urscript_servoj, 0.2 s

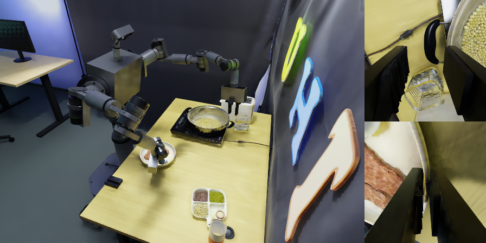R joints 8 49 -35 -95 123 30 32, 256 -233 33, -25 31 -92, 21 -91 -37, 6. L joints -21 74 -1 -33 -101 83 64, 608 179 222, 11 -8 -99, -96 24 -12, 34. Camera 705 -1009 939, -28 78 -56, 94 34 0
servoj([0.1368, 0.8631, -0.6172, -1.6624, 2.1498, 0.5285, 0.5650]) # right
rq_move(233) # right
servoj([-0.3641, 1.2937, -0.0109, -0.5694, -1.7675, 1.4557, 1.1123]) # left
rq_move(135) # left

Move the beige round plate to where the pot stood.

servoj([0.1217, 0.8657, -0.6060, -1.6471, 2.1606, 0.5424, 0.5432]) # right
rq_move(255) # right
rq_move(140) # left
